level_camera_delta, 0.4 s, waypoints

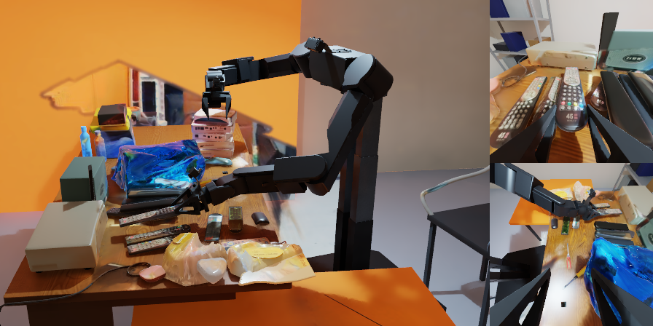R -101 547 2004, 8 65 -76, -99 1 -11, 62. L -217 744 1627, -91 28 -30, -31 1 95, 47. Camera 816, 0 34 94, 100 0 0

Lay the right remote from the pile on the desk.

R500500500501500501501 L503530508502500497478
